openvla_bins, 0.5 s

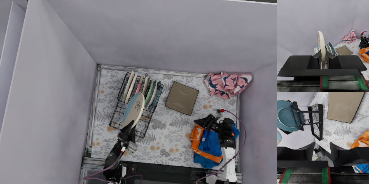R 396 198 1291, -63 -46 62, 54 31 78, 56. L -23 155 937, 56 -83 4, 80 55 22, 14. Camera 1533, 0 -15 -99

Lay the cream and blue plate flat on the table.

101 168 66 126 115 109 155 193 200 140 149 94 154 0
